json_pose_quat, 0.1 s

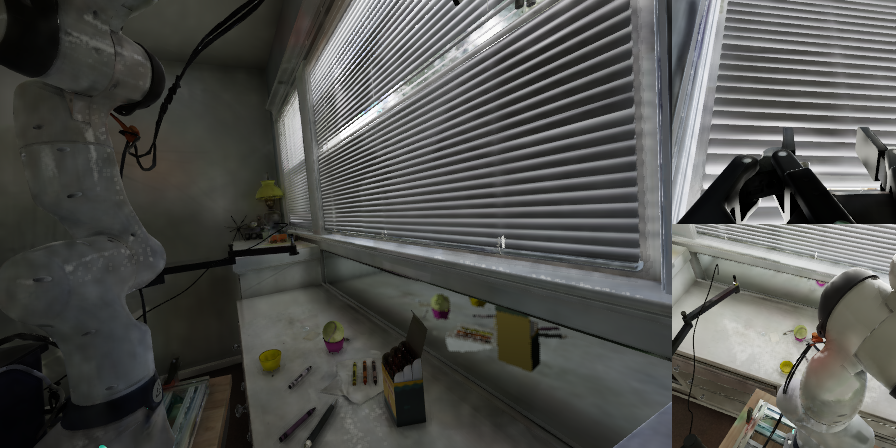R 576 -213 702, 67 18 -72, -26 97 1, 50. Camera 267 -531 415, 25 97 -6, 96 -26 -9
{"arm": {"position": [0.576, -0.213, 0.702], "rotation": [0.370, -0.119, 0.920, 0.051], "gripper": 0.050}}

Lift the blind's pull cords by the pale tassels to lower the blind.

{"done": true}
